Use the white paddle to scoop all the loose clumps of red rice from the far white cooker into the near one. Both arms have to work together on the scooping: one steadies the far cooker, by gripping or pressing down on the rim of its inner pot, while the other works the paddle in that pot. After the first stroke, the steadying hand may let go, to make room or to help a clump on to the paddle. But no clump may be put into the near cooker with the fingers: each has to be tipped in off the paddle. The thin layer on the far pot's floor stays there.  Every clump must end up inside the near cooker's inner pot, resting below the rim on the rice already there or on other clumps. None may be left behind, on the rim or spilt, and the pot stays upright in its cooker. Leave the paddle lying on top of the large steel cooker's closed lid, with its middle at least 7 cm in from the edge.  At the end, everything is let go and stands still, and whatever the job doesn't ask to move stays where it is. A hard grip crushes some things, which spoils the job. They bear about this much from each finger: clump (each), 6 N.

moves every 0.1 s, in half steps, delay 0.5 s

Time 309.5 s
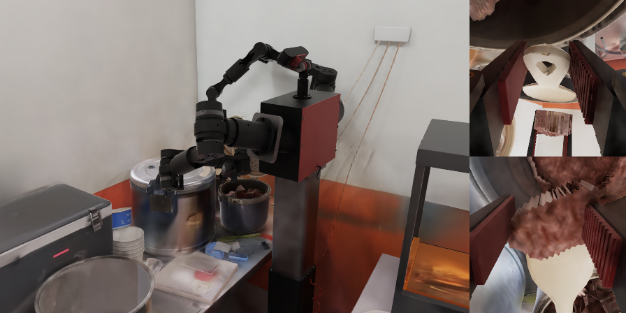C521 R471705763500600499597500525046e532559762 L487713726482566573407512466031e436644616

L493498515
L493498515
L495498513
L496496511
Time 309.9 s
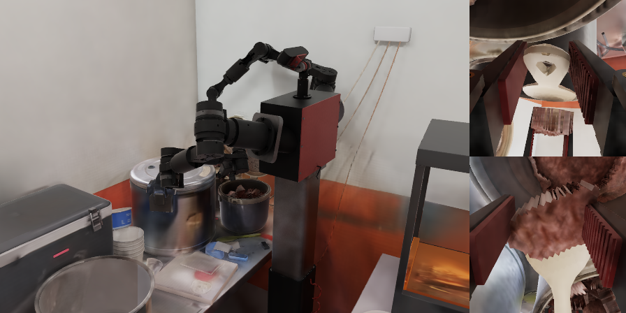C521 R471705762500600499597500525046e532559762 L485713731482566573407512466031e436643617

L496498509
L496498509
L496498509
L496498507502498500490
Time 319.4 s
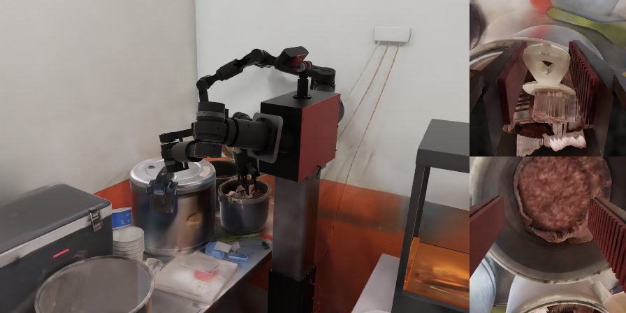C521 R466696782509599506589490544061e528567762 L516709683516597515414522453031e435630624

R498500508 L502486492
R498502508 L504488493
R499502504500498500500 L501490494
L501492496e495486503
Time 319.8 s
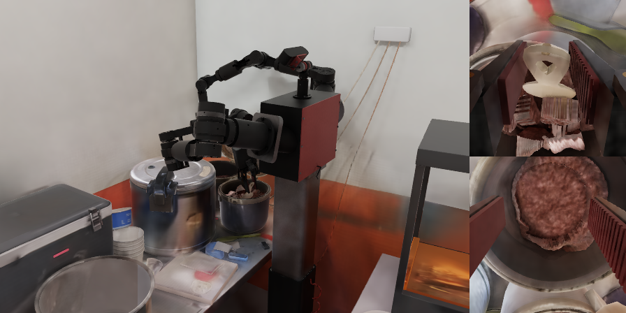C521 R465696785509599507588489547061e527569762 L517706682518598513415522452031e435628625

R499500504 L501492496e495486503
R499500504 L501492496
R499500504502498500500 L501492496
R497500504 L501492496
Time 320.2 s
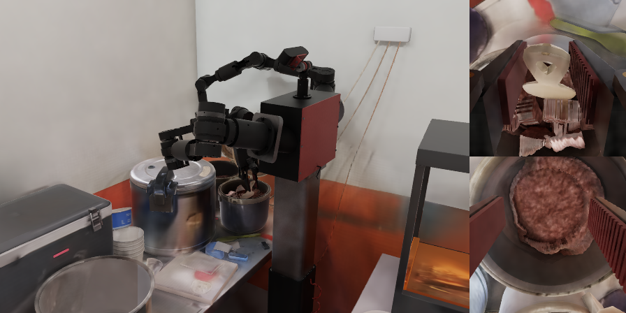C521 R465696787509599508587488547061e527570762 L518703680518597513415522452031e435627625

L501494496
R500498502 L501494496
R499500504 L501494496
L500496498
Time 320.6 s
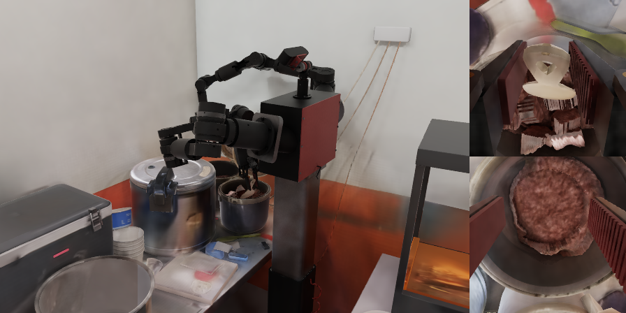C521 R465696787509599508587488548061e527571762 L518702680518597513415522452031e434626626

L500496498
R500500502 L500496498
R499500504500498498500 L501496496
L501496496
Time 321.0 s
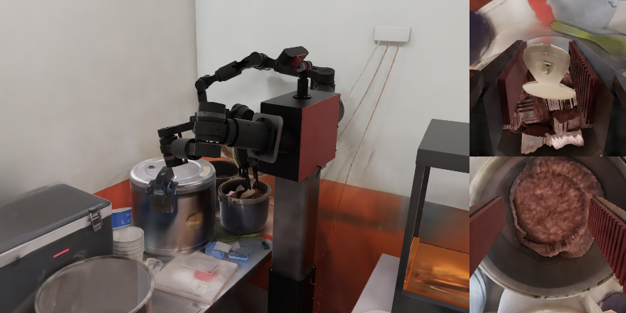C521 R464696788509599508587488548061e527571762 L518700679518597513415522453031e434625626

L500496498
R500500502 L500496498
L500496498
R500500502 L501494496
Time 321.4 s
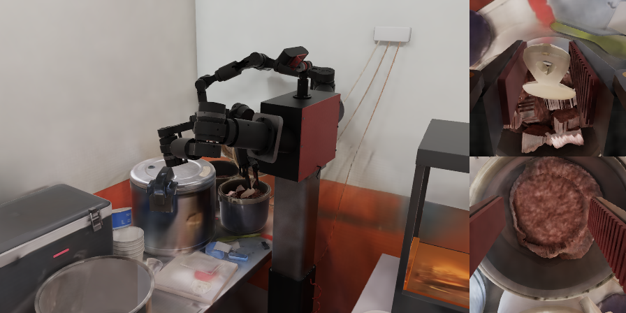C521 R464696789509599509586488549061e526571762 L518699678518597513415522452031e434625626

R500500502 L500496498
hold
Le498490502
Le498490502
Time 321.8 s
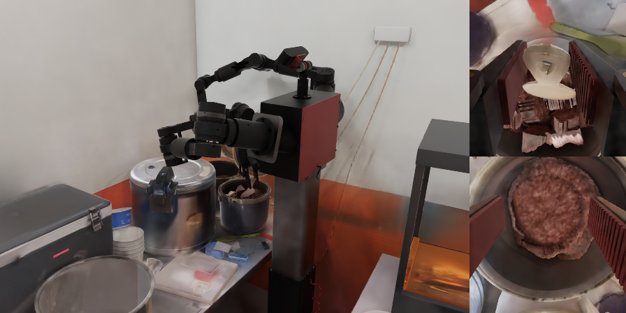C521 R464696789510599509586487549061e526572762 L519699678518597513415522453031e434624626

hold
hold
hold
L498488502502498502490
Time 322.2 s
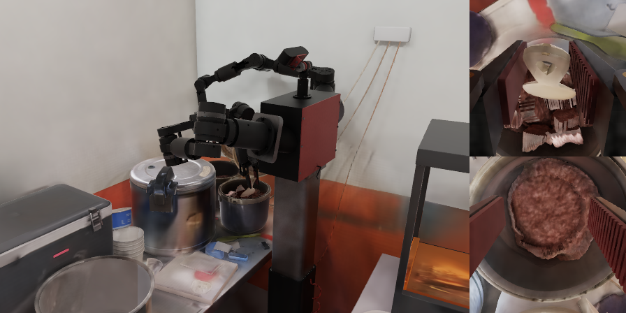C521 R464696789510599509586487549061e526572762 L519698678518597513415522452031e434624626

L497476505504496503490
L496472507503496505490
L494472507503496505490
L494470509503496505490
L494472509503496505490
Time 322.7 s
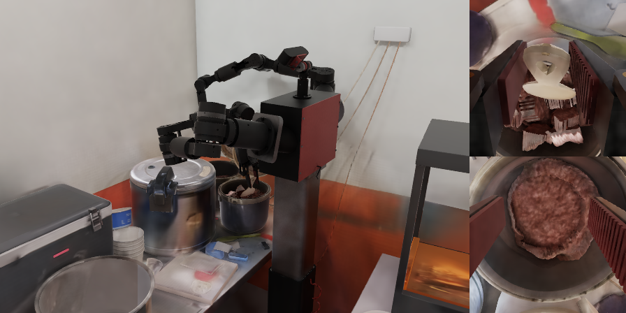C521 R464696789510599509586487549061e526572762 L518698678518597513415522452031e434623626

L496472509504496503490
L496476507504496503490
L494478509503496505490
L492476511503496505490
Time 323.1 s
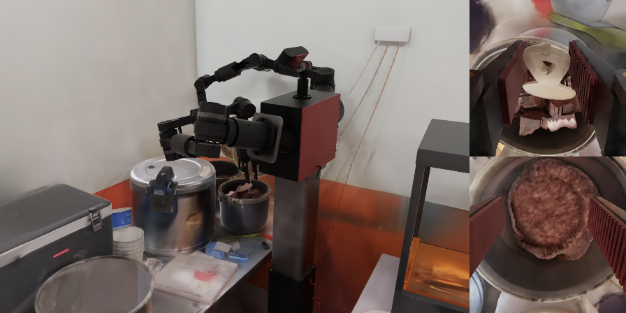C521 R464696789510599509586487549061e526572762 L517692679514598516416520449031e434619628

L491476512505496505490
L491476514505494505490
L491476514505494505490
L489474514505494505490
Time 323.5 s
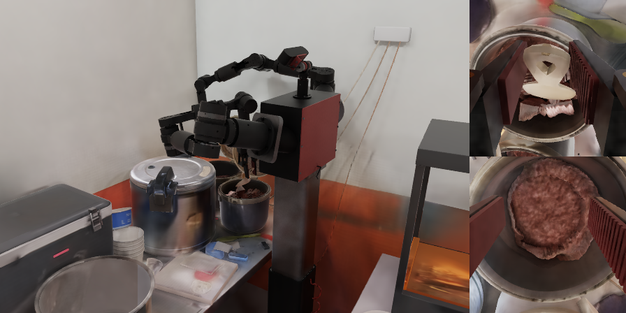C521 R464696789510599509586487549061e526572762 L515687681510598519418519447031e435615630

L489474514505496505490
L494484509
L492486511501496504490
L487484516503494505490e507472506
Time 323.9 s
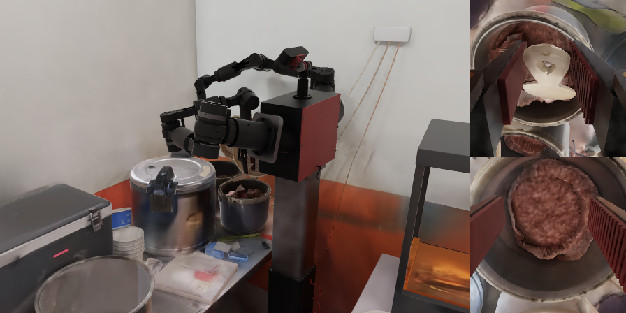C521 R464696789510599509586487549061e526572762 L514682683507597521419518444031e436611631

L486482519505494505490
L486482519505494507490
L486482519505494507490
L486482519505494505490
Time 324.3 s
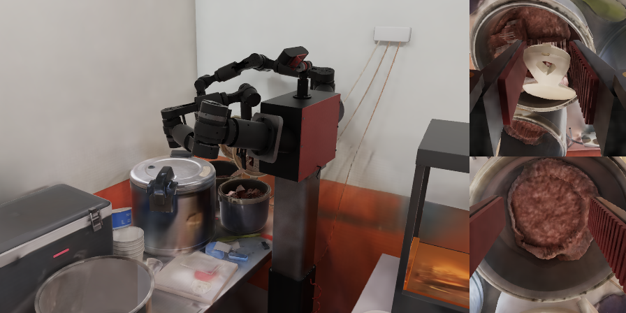C521 R464696789510599509586487549061e526572762 L512678685503597524420517442031e437608632

L486482519505494505490
L487484516503494505490
L488486516503494505490
L486484518505494505490
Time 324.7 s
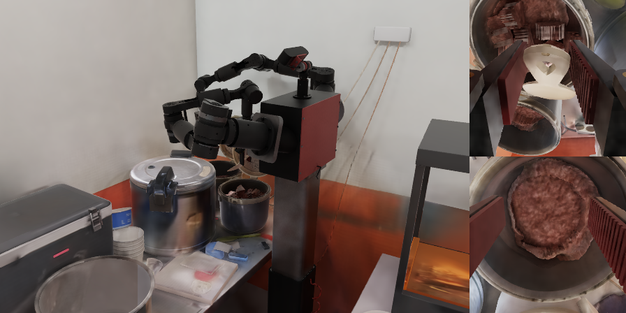C521 R464696789510599509586487549061e526572762 L509674690497596527423515439031e439603633

L486482518505494507490e505470503
L484482519505494507490e507466504
L484480519505494507490
L486480519505494505490
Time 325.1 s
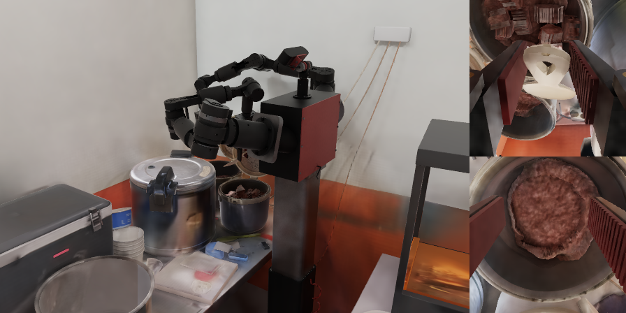C521 R464696789510599509586487549061e526572762 L506671693493595530425514436031e440599634

L486482519505494505490
L489486514503496505490
L483488511503496505490
L476490507505494507490
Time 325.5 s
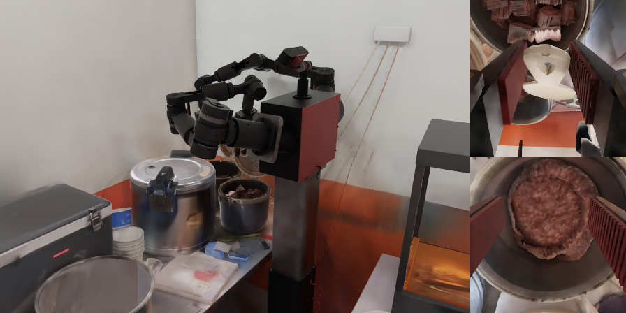C521 R464696789510599509586487549061e526572762 L503667696488594532427513433031e442595635

L472490506507492508490
L472490506507492508490
L472490506505494507490e497478495
L474488507505494507490e497478495
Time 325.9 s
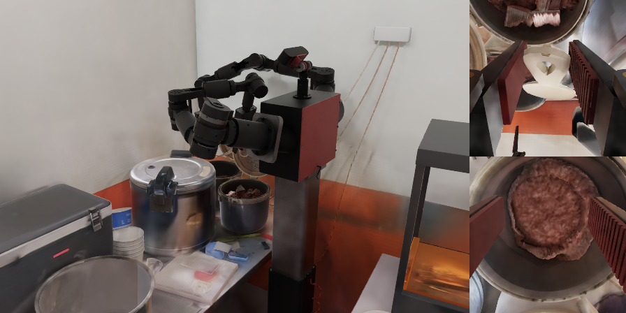C521 R464696789510599509586487549061e526572762 L500664699483592534429513431031e443592635

L471492502505494505490
L473500494503494505490
L471502492503494505490
L471502492503496505490
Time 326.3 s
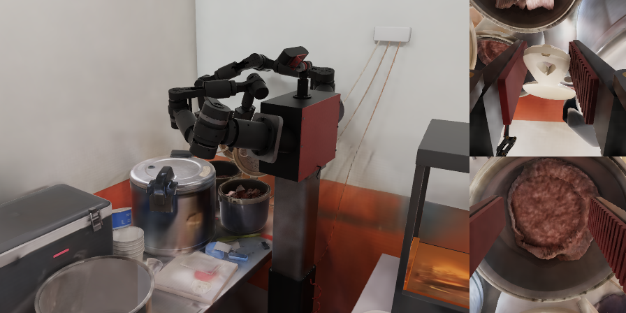C521 R464696789510599509586487549061e526572762 L495662701477590537432512427031e444591635

L471502492503496505490
L471502492505494505490
L471502492503494505490
L477502493503498505490
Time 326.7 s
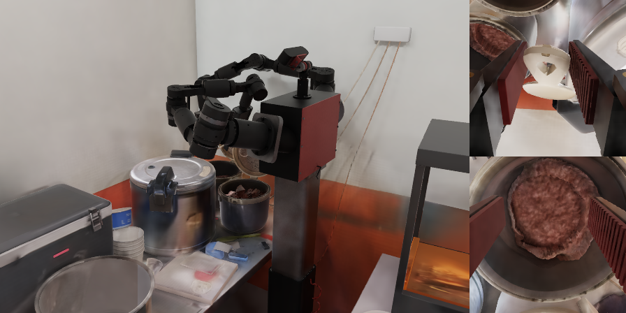C521 R464696789510599509586487549061e526572762 L489661701472588538435512425031e442588634

L477502493503496505490
L473502492503496505490
L471502492503496505490
L471502492503494505490
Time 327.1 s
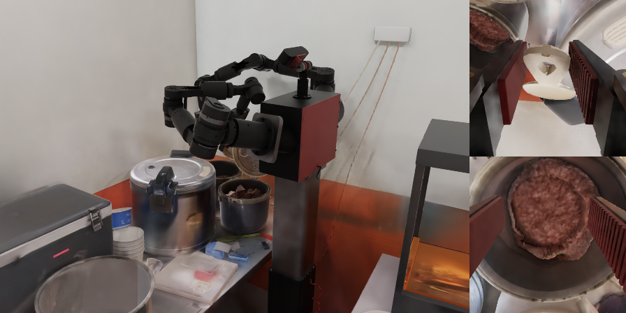C521 R464696789510599509586487549061e526572762 L484662699467586539438512423031e440589633

L471502492503494505490
L471502492503496505490
L471504490503496505490e487518495
L477502493504496503490e491518496
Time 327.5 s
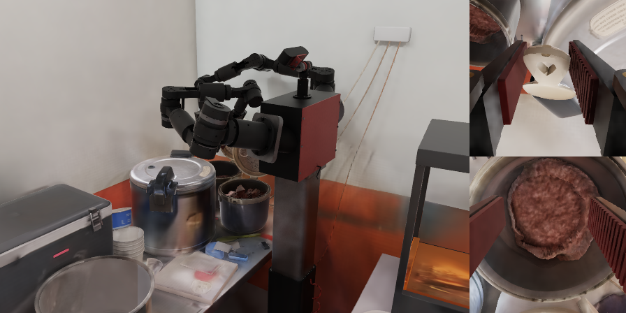C521 R464696789510599509586487549061e526572762 L478662697463584540439511421031e437589632

L479504494504496503490
L473502492503494505490
L471502490503494505490
L471502490503496505490
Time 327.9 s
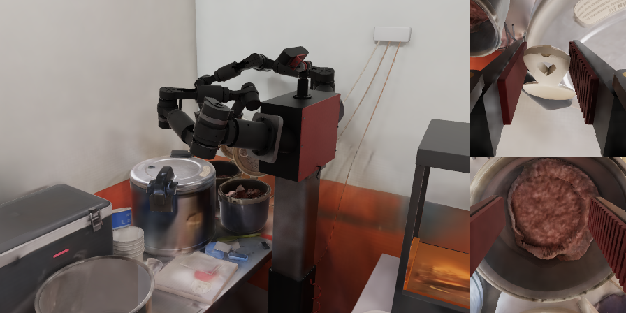C521 R464696789510599509586487549061e526572762 L472663696459581541442511419031e435590631

L471502492503496505490
L469502491503494505490e489522494
L471504492503494505490e491526496
L479506492503496505490
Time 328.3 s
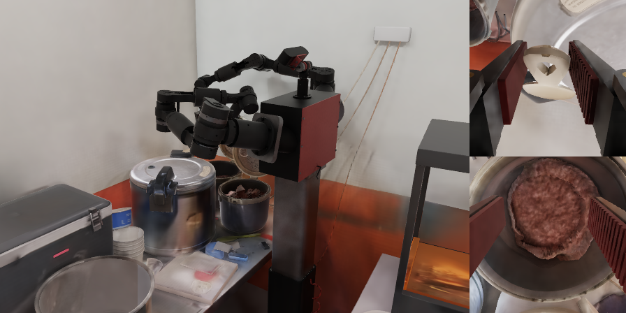C521 R464696789510599509586487549061e526572762 L467663694455579541445512417031e433592630

L477506491
L475506491501496504490
L471508490503494505490
L473508490503496505490e488526491
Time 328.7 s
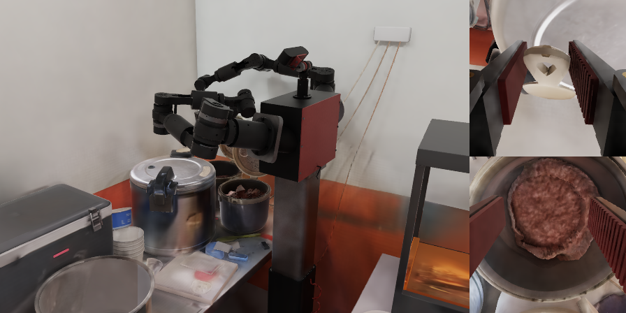C521 R464696789510599509586487549061e526572762 L461663692451576541448512416031e431594628

L473508490504496503490e486530489
L477510491
L482514490
L486516491
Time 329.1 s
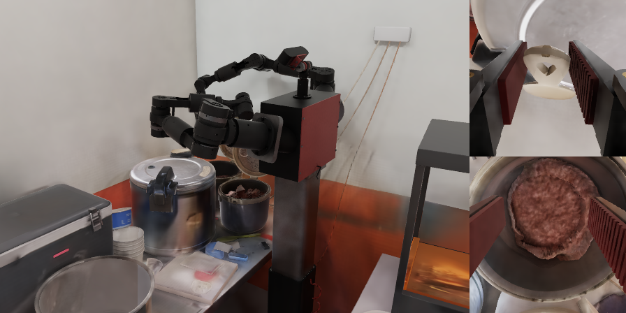C521 R464696789510599509586487549061e526572762 L456664690447574541450512414031e429597627

L488516491
L489514494500498502490e495530493
L491514494e497534495
L493516494
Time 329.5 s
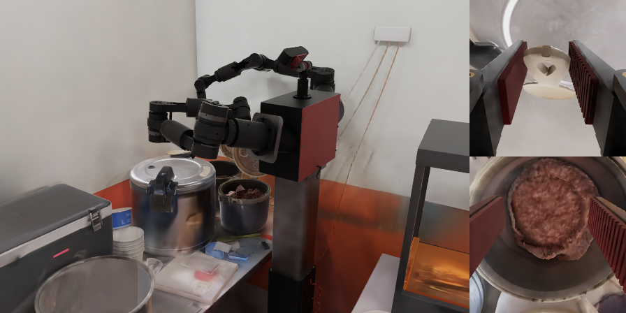C521 R464696789510599509586487549061e526572762 L451666689445572542451513414031e426601625

L495510495
L495508495
L495508497
L493508496e494526491
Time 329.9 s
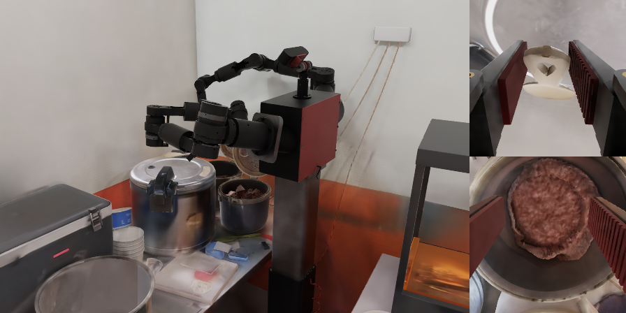C521 R464696789510599509586487549061e526572762 L448669687444572541453513413031e424604623

L495508497e496532491
L497510495
L496508497
L496506497
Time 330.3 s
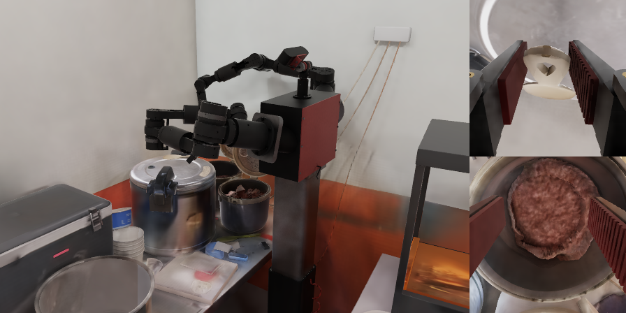C521 R464696789510599509586487549061e526572762 L448671686444572541452513413031e424607622

L496504497
L496504499e499524494
L498506500e500528492
L498506498
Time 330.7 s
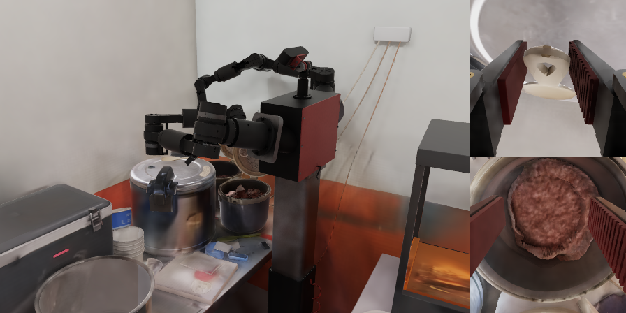C521 R464696789510599509586487549061e526572762 L446672685444572541453513413031e423611621

L498506498
L498504498
L496504497e499520494
L496504499e500526492
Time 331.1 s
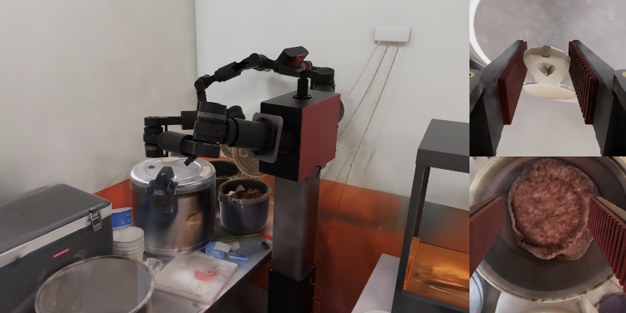C521 R464696789510599509586487549061e526572762 L445673685444572541452512413031e422614620

L498506498
L500504498
L498504500
L498504500
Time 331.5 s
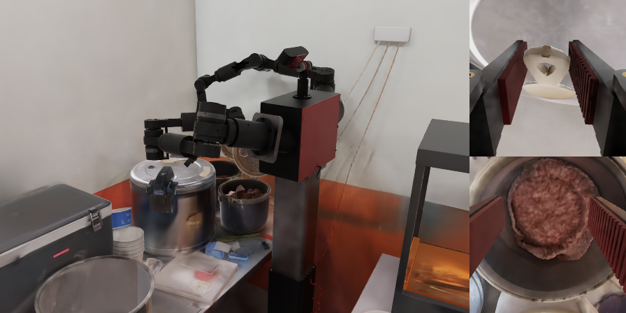C521 R464696789510599509586487549061e526572762 L445674685444572541452512413031e422616619

Le501518494
Le501516494
hold
hold
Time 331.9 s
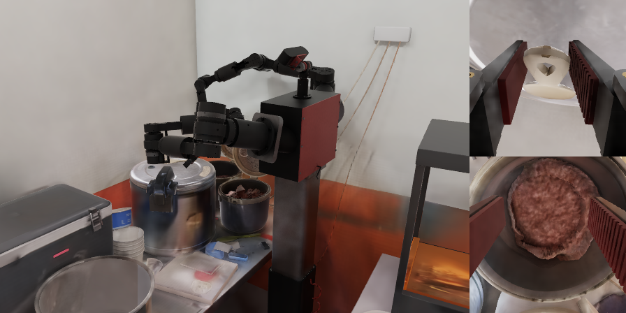C521 R464696789510599509586487549061e526572762 L445675684444572541453513413031e422619618

hold
L498500500500500500520
L500500500500500500520
L500500500500500500519
